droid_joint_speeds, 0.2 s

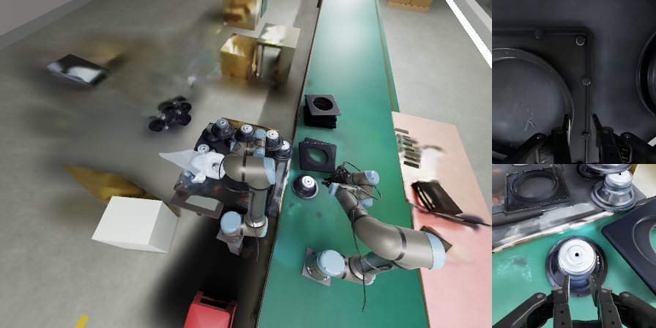R joints -81 -95 -124 -36 123 -62, 495 -190 170, 16 59 -79, 96 -26 0, 31. L joints -74 -109 -111 -52 89 -74, 553 301 67, 0 0 -100, 100 0 0, 32. Camera -263 91 1304, 51 19 -84, 37 -93 1

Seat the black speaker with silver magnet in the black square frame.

[0.00, -0.27, -0.10, 0.39, -0.01, 0.00, 0.64, 0.00, 0.00, 0.00, 0.00, 0.00, 0.00, 0.64]
